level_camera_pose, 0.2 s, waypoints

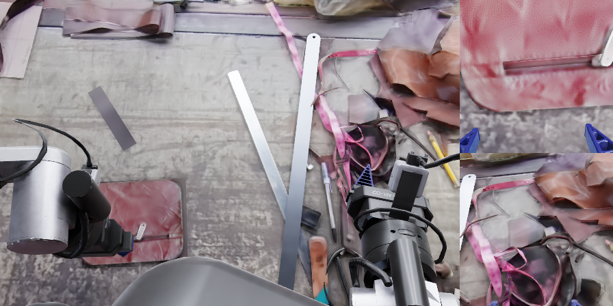R 258 715 234, 18 49 86, 98 -1 -20, 51. L -228 809 114, 0 100 -5, 100 0 3, 75. Camera 861, 0 94 35, 100 0 0
R564679308518549586598499480051 L443702278500600495600500503075

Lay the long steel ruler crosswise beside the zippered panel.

R559683311516554583598500481051 L441699283500600496600500503075
